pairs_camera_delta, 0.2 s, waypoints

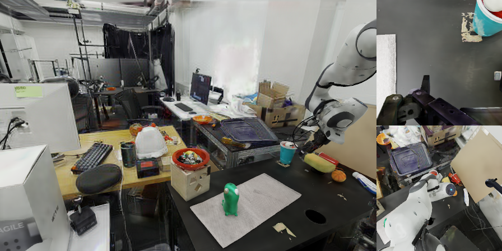R 622 152 975, -28 72 63, 86 -10 49, 86. Camera 618, 1 -94 -35

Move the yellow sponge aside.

position x=+104 y=+13 z=+33 rotation rx=-1.5 ry=+14.0 rz=+0.9
